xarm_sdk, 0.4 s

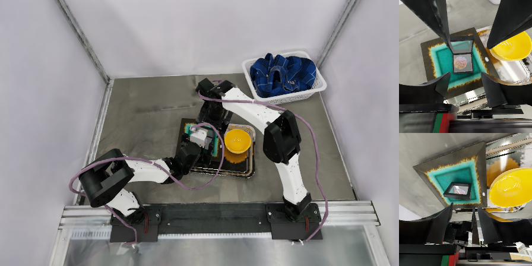R 321 3 116, 14 11 -98, -38 -91 -15, 74. L 269 42 64, 81 -38 -44, -43 -90 -1, 84. Camera -167 7 938, 50 4 -86, -1 -100 -5
right.set_servo_cartesian([321.0, 3.2, 115.6, -171.2, -5.0, -23.6])
right.set_gripper_position(724)
left.set_servo_cartesian([269.2, 42.2, 63.8, -179.2, -63.8, -26.0])
left.set_gripper_position(817)

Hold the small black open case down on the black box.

right.set_servo_cartesian([322.0, 5.1, 129.0, -169.3, -4.7, -23.4])
right.set_gripper_position(722)
left.set_servo_cartesian([274.5, 45.3, 67.8, -179.2, -65.1, -23.9])
left.set_gripper_position(823)
